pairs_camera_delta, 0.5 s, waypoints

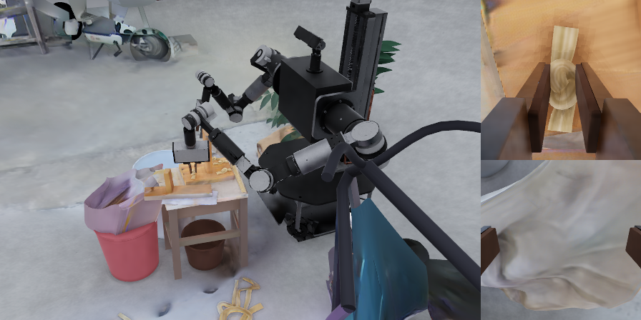R -223 -150 2299, -21 86 46, -34 -51 79, 74. L -196 43 1764, -3 61 79, 100 -5 7, 14. Camera 1529, 0 -83 -56

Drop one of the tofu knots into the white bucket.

L: position x=+0 y=+3 z=+4 grip=+16
